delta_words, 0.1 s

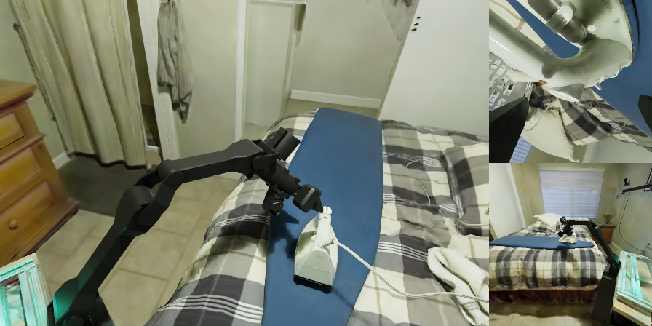R 192 515 549, 75 66 -2, -31 38 87, 86. Camera 779, 2 58 82, 100 -3 0

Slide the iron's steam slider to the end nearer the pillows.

R right 4 down 1 away 1 tipaway 0
